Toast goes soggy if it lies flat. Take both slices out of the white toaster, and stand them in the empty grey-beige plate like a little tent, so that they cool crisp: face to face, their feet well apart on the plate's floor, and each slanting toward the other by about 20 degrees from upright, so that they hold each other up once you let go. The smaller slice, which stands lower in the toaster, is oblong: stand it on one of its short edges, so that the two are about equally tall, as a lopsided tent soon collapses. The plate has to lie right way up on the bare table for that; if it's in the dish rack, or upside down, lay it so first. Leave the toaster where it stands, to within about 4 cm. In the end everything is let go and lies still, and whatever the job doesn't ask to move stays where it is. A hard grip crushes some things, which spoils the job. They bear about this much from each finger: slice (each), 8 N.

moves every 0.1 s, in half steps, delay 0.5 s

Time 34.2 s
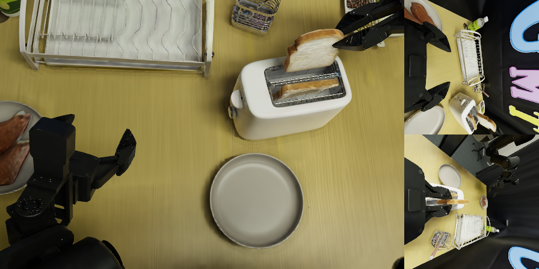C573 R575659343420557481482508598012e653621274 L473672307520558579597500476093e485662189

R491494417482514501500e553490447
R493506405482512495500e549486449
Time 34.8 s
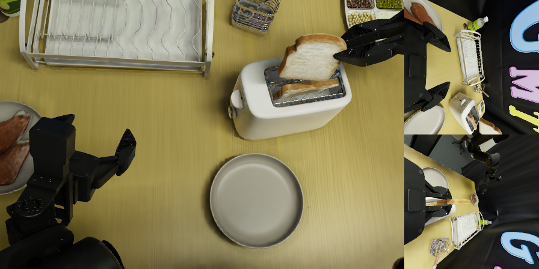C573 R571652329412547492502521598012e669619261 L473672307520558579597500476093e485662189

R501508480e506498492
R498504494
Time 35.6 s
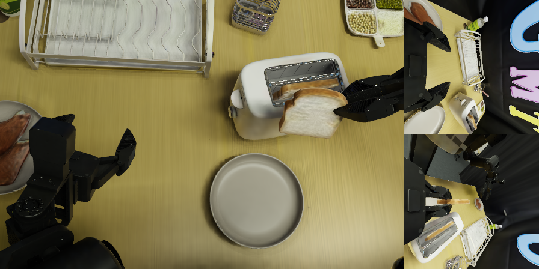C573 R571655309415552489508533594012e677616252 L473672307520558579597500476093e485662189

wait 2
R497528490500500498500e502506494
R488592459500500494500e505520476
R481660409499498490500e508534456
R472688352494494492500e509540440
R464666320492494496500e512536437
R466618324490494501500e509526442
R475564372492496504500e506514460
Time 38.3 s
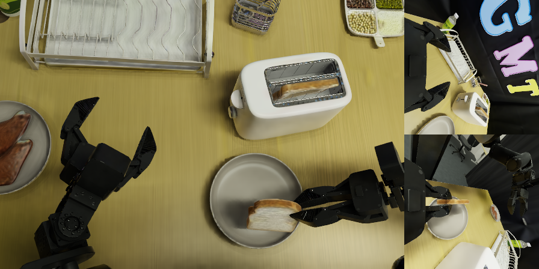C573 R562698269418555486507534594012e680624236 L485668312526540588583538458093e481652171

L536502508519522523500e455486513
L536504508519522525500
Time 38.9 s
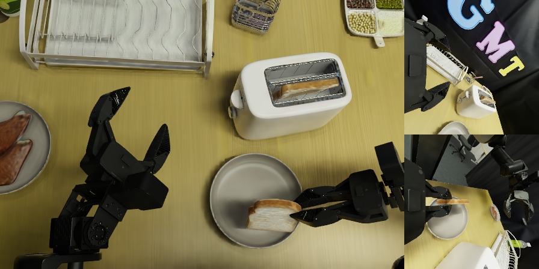C573 R562698269418555486507534594012e680624236 L496667315538528588557568454093e469647171

L533500510521522523500
L532502508521522523500
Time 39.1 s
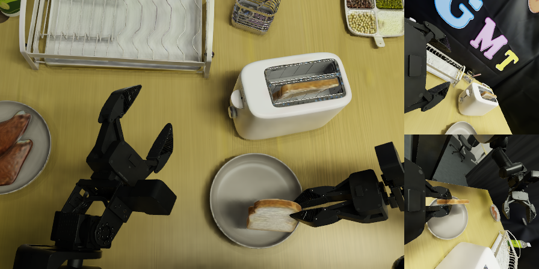C573 R562698269418555486507534594012e680624236 L499667316542525587547576455093e466646173

L531500510521522523500
L531502510521520525495
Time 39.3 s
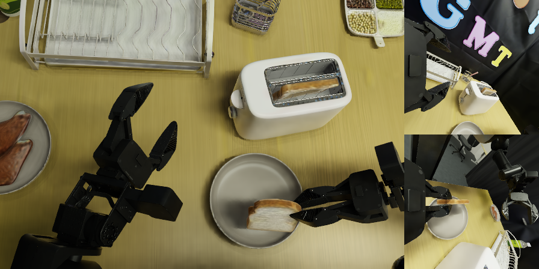C573 R562698269418555486507534594012e680624236 L503667317547522586537583458093e463646176

L532500508521522525495
L534502506521522523495
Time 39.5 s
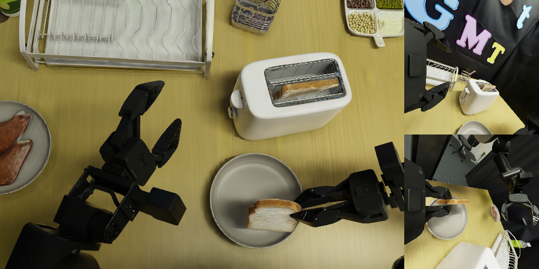C573 R562698269418555486507534594012e680624236 L505666318551520584529588462093e460646178

L530502510521522523495
L532502508519522523495
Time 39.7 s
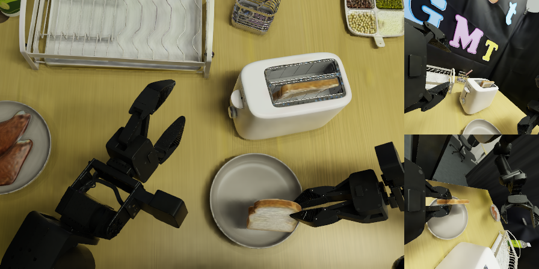C573 R562698269418555486507534594012e680624236 L509666319557518580515594468093e456646183

L530500508521522523495
L534502506521522523495
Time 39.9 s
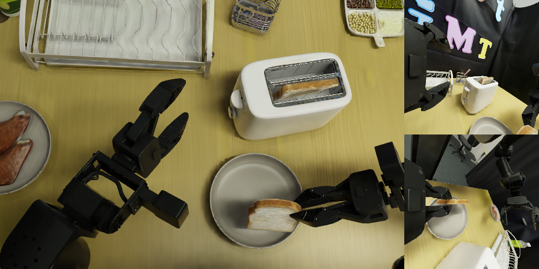C573 R562698269418555486507534594012e680624236 L513666319561517577504597475090e454645187

L532504508521522523495
L532502506521524523495
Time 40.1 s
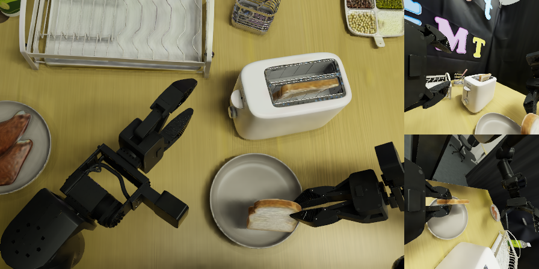C573 R562698269418555486507534594012e680624236 L516667320566517573494598483087e451645192

L530502508521522525495
L530502508521522523495
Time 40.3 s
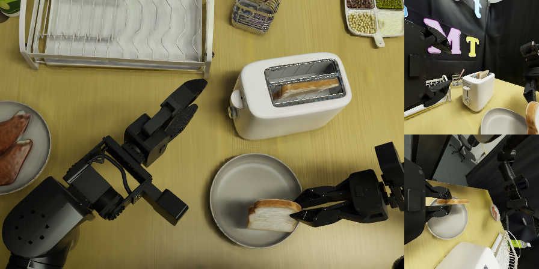C573 R562698269418555486507534594012e680624236 L519667321570517569484598491084e449645196

L532502506521524523495
L532504506521522523495
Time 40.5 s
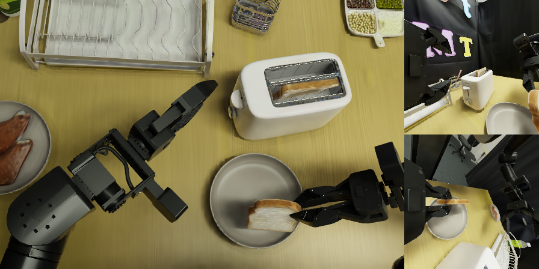C573 R562698269418555486507534594012e680624236 L523667321574519565475597501081e448644201

L532502506521522523495
L532506504521524523495
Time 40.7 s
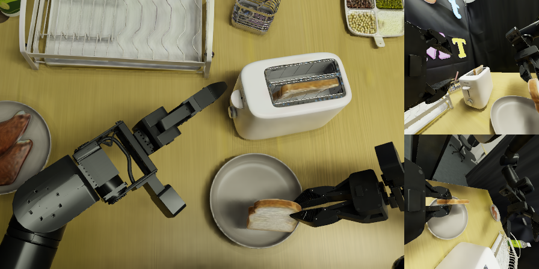C573 R562698269418555486507534594012e680624236 L526668322577521560466594510078e446644206

L532504506521524523495
L532504506521522523495
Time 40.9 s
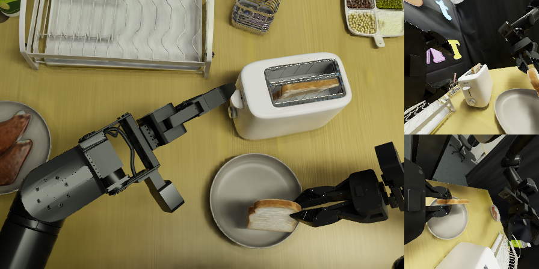C573 R562698269418555486507534594012e680624236 L529668323580524555460589520075e445643211

L534504506521522523495
L534504504521522523495
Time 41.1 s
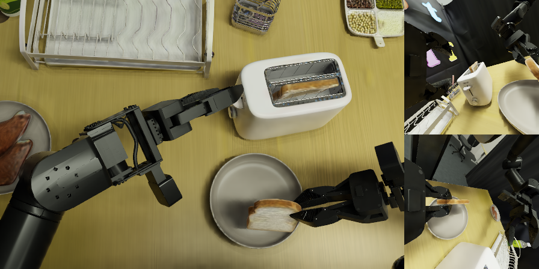C573 R562698269418555486507534594012e680624236 L533669323582527551454584530072e445643215

L534502504521524523495
L536502502521524523495
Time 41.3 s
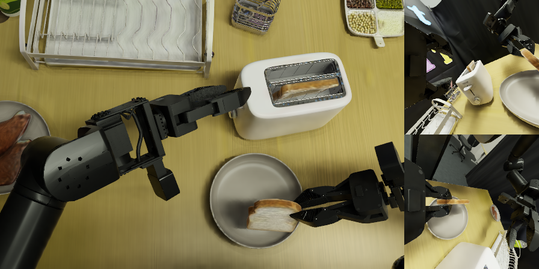C573 R562698269418555486507534594012e680624236 L536670324584530545450577541069e445642220

L536502504521524523495
L536504502519524523495
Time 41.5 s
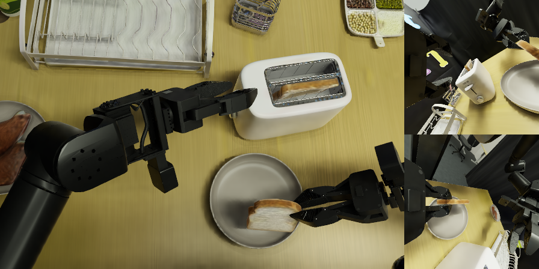C573 R562698269418555486507534594012e680624236 L538670324584533543448570548067e445642224

L536504502521522523495
L536502502521524523495
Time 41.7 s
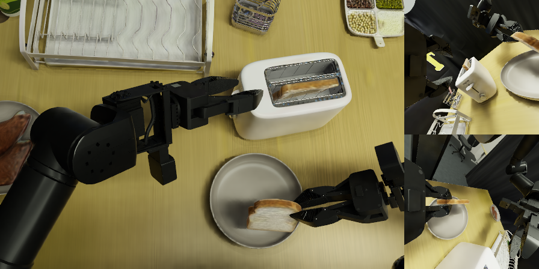C573 R562698269418555486507534594012e680624236 L542671325584539537446559560063e446641230

L536504498519524523495
L536502502521524523495
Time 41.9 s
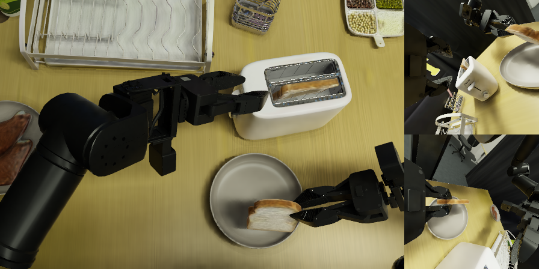C573 R562698269418555486507534594012e680624236 L545672325583544533446549568060e447640235

L536504500521524523495
L536504502521524523495
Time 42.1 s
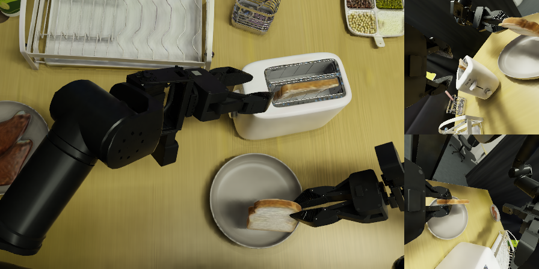C573 R562698269418555486507534594012e680624236 L548673326581549531448539576057e448639239

L536506500519524523495
L524502497511514513495
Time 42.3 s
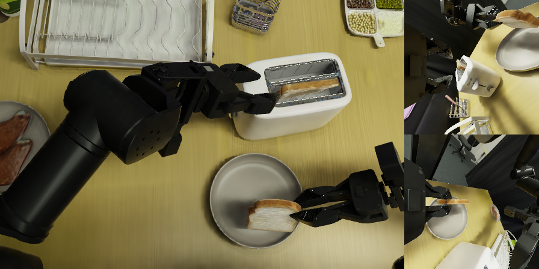C573 R562698269418555486507534594012e680624236 L551674327579554528451529582054e450638244

L520502497509514513495
L518506501513514517495
